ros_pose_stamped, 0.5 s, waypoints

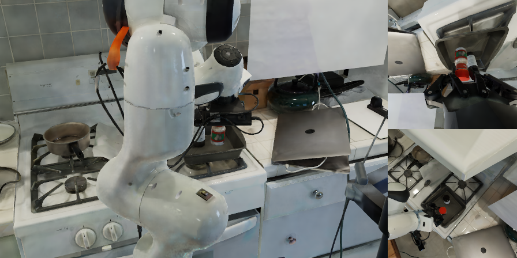R 583 -145 159, 59 0 -81, -2 100 -1, 42. Camera -571 -57 748, 88 -1 -48, -1 -100 0
pose: {position: {x: 0.5834, y: -0.1448, z: 0.1592}, orientation: {x: -0.009, y: 0.951, z: -0.001, w: 0.310}}
gripper: {position: 0.0420}

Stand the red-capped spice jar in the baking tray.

pose: {position: {x: 0.5872, y: -0.1400, z: 0.1173}, orientation: {x: -0.033, y: 0.948, z: 0.015, w: 0.316}}
gripper: {position: 0.0012}
